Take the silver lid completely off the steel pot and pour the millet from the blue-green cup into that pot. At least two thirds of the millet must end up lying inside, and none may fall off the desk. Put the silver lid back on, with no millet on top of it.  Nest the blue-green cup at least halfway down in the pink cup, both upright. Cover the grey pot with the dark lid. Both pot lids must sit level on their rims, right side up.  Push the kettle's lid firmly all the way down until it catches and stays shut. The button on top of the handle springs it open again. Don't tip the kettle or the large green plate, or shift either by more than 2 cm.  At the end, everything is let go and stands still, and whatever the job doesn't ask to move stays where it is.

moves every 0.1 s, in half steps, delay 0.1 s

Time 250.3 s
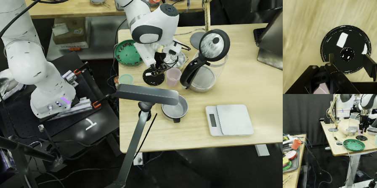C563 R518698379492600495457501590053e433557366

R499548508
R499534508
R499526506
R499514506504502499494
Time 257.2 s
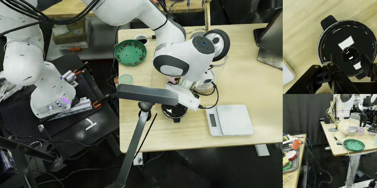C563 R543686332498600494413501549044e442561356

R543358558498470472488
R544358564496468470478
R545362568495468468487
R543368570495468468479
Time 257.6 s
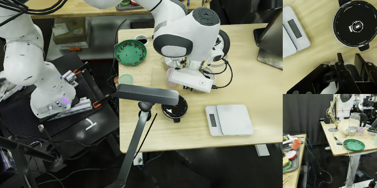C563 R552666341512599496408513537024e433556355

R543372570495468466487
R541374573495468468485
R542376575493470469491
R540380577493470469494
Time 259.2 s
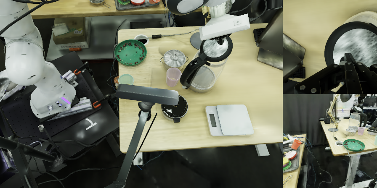C563 R580638374543590503410543505001e435557361

R529536520
R525532518
R521526517
R517524516
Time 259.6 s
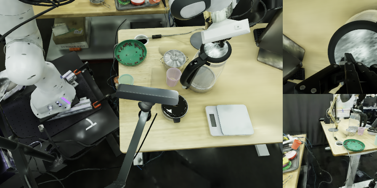C563 R583643376543590503410543505001e439560362

R514526514
R512532514
R510532515
R510536515
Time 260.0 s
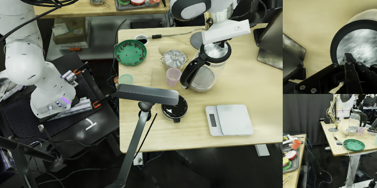C563 R585644376544590504410544505001e440560362

R508538513
R508536513
R506534513
R504532514
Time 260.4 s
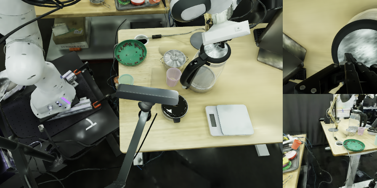C563 R585645376544590504410544506001e441561363

R504530512
R504530512
R502528512
R500520510
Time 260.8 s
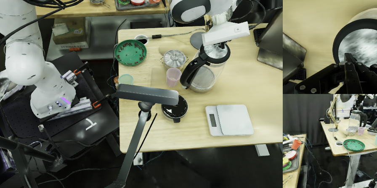C563 R586647377545589504411545505001e442561363

R497510507
R492506501
R492506499
R492506499
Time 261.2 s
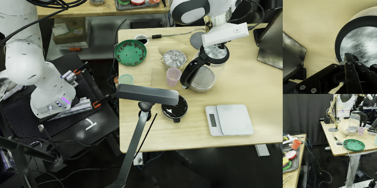C563 R587648378546589504411545505001e443562364

R492506499
R492506499
R492506499
R492506499
R492506499
R492506499
R492506499
R492482499
R490458501
R466454519495506509515
R445452535490510514515
R446454528490512512512
R434468530486514514524
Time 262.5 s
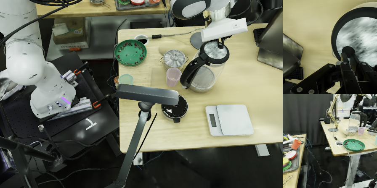C563 R584647383542591502409542505014e442561365

R427480525484516517521
R423486524482518517518
R421490524480520517533
R419494524479520519524
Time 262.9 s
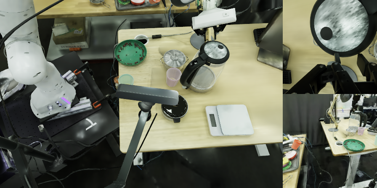C563 R574649391532594495406533508037e439560368

R424494520478520517523
R427498515477522520537
R433504512475524520528
R452500505478522515519
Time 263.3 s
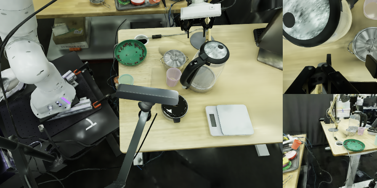C563 R561655398519597485403521513067e438561372

R466506501476522516518
R473508496476522516510
R481506493476520514507
R495492491481516507500
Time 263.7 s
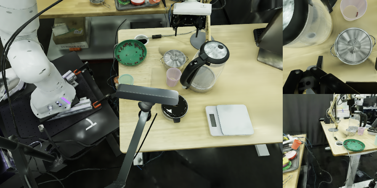C563 R552661402505597475402510519089e440563376

R500488488481514507500
R500484484481516507500
R500484484481516507500
R502482486483514507500
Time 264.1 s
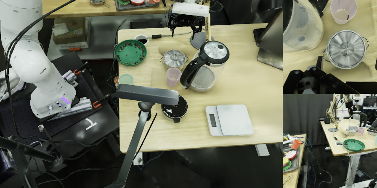C563 R549665402497595469403504524089e444567380

R504482487484514504500
R508476489488512502500
R506476489486512504500
R504476487485514506500
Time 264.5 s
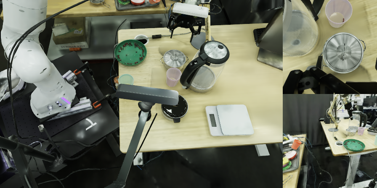C563 R548668402491593464404501527089e447572383

R502478490485516508500
R507476491488514504500
R509474495492512501500
R511468492494510499500
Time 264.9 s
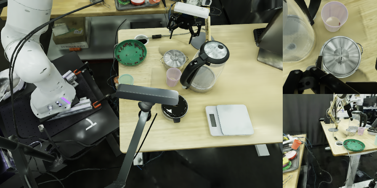C563 R547670402484590460405497530089e450576385

R509464493495508497500
R509462491497508496500
R506462489497508494500
R506468489497508496500
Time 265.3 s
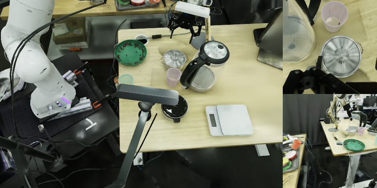C563 R548669402484590459405497531089e451577386

R502476488497504496500
R500486490
R499494492
R497498494
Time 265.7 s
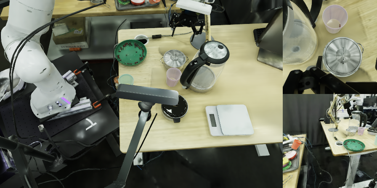C563 R549666402484590459406498534089e451577385

R495500495
R495500497
R495500497
R494502499
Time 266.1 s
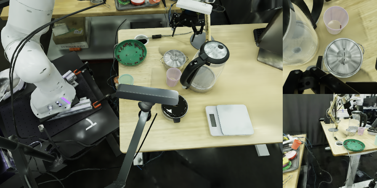C563 R549665401484590458406499534089e451577385

R494502501
R494502501
R498500502
hold
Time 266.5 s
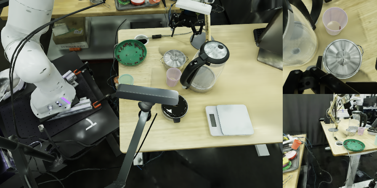C563 R548666401484589458406499534089e451576385

hold
R504502501
R504502501
R504502501
R502516500500500500492
R500530498500500500492
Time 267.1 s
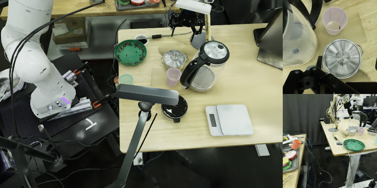C563 R548665401484589458406499534088e451576385

R495558497498500500472
R493582495496500501478
R493590495496500503481
R493596495496500503471
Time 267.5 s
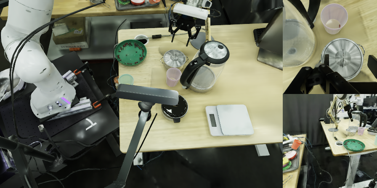C563 R547673400484589458406499534065e451577385

R495598495496500501481
R499584494496500501482
R501572496496500501487
R506560497
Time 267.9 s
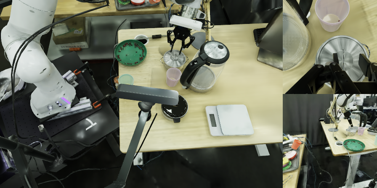C563 R545686400483589457406498534041e453580387

R508544499
R508534499
R510522499498502500495
R510512499498502500495
